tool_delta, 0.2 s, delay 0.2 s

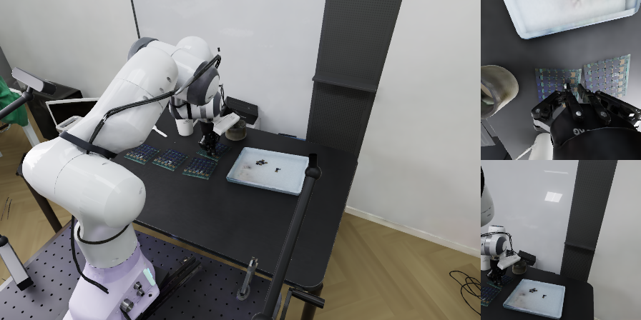R -137 841 1093, -1 100 -3, -53 -3 -85, 23. Camera 862, -1 63 78, 100 1 0

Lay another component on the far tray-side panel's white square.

R501491494503500500477
